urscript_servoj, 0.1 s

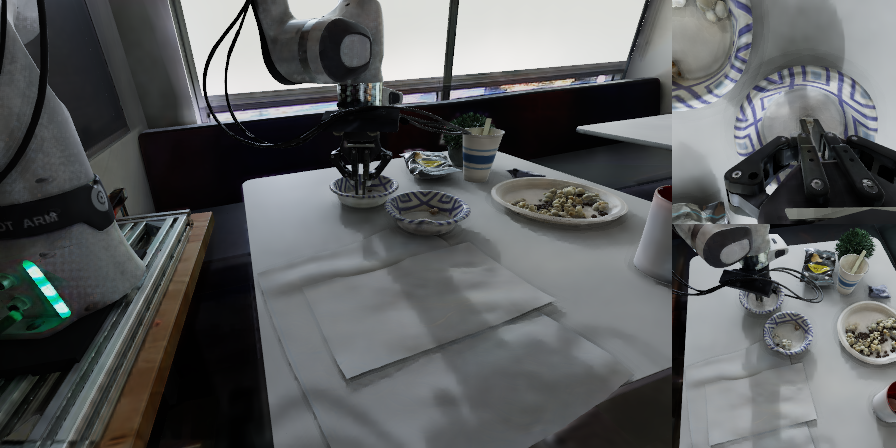R joints 13 24 14 -136 -13 158 -32, 438 239 24, -1 1 -100, -94 33 1, 12. Camera 277 -408 287, 14 88 -46, 98 -18 -6
servoj([0.2186, 0.4136, 0.2434, -2.3704, -0.2349, 2.7593, -0.5516])
rq_move(221)

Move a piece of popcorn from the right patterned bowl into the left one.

servoj([0.2468, 0.4321, 0.2171, -2.3498, -0.2640, 2.7624, -0.5139])
rq_move(219)
